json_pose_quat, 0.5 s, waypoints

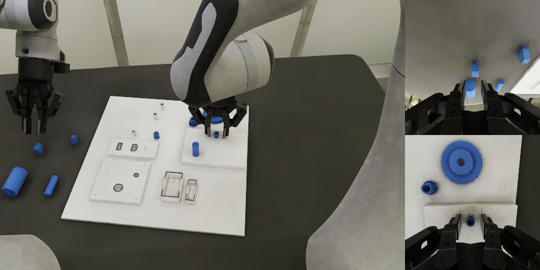R 454 -124 43, 0 0 -100, -26 -96 0, 30. L 510 302 68, -65 18 -74, -26 -96 0, 24. Camera -151 5 702, 67 -10 -74, -15 -99 0
{"right": {"position": [0.454, -0.124, 0.043], "rotation": [0.001, 0.991, -0.134, 0.000], "gripper": 0.030}, "left": {"position": [0.510, 0.302, 0.068], "rotation": [0.050, -0.924, 0.124, 0.358], "gripper": 0.024}}

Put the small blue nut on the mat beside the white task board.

{"right": {"position": [0.454, -0.125, 0.043], "rotation": [0.002, 0.991, -0.132, -0.003]}, "left": {"position": [0.506, 0.299, 0.069], "rotation": [0.045, -0.926, 0.123, 0.354], "gripper": 0.025}}
